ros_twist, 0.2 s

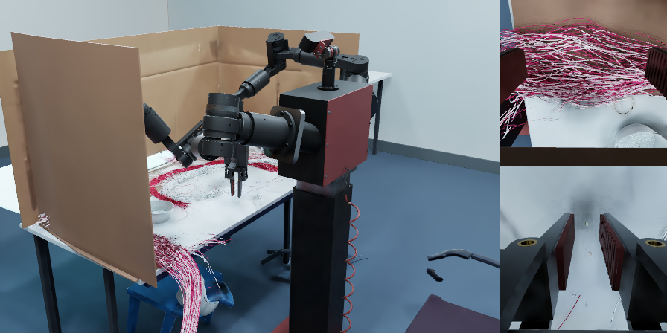R 360 -67 38, 0 1 -100, 96 26 1, 21. L 372 477 193, -1 3 -100, 100 2 -1, 86. Camera -817 1438 848, 56 -76 -34, -81 -59 0

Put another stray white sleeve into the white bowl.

right_twist: {linear: {x: -0.003, y: -0.006, z: -0.005}, angular: {x: 0.00, y: 0.00, z: 0.00}}
right_gripper: {position: 0.022}
left_twist: {linear: {x: 0.000, y: 0.000, z: 0.000}, angular: {x: 0.00, y: 0.00, z: 0.00}}
left_gripper: {position: 0.086}
